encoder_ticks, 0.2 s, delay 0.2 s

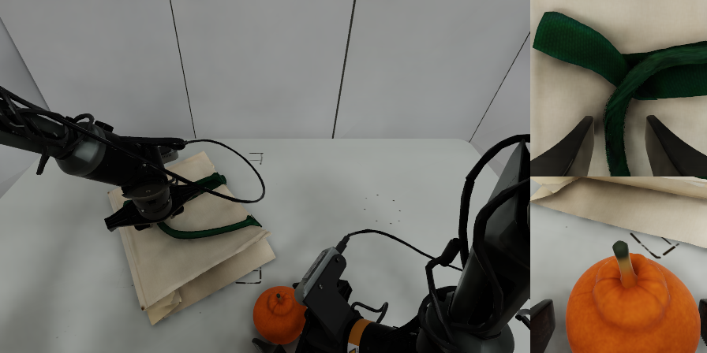R joints 54 120 -16 1 -64 0, 192 -29 31, 46 66 -59, 81 -59 -3, 100. L joints -25 116 -59 46 32 -98, 377 213 42, 36 23 -90, 53 -85 -1, 37. Camera 15 -12 496, 73 2 -69, 2 -100 -1
2658,3415,1867,2061,1322,2049,100,1763,3373,1381,2574,2413,937,37

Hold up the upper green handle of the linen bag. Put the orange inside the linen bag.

2653,3430,1861,2056,1300,2049,86,1770,3373,1387,2576,2407,945,22
